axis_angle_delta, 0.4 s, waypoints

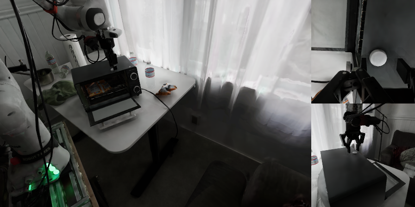R 445 285 226, 0 1 -100, 5 100 1, 52. Camera 168 -574 640, 41 65 -63, 81 -58 -7

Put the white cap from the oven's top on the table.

position: -0.4 -0.3 -0.7; rotation: -0.73 -0.65 -0.19 0.2
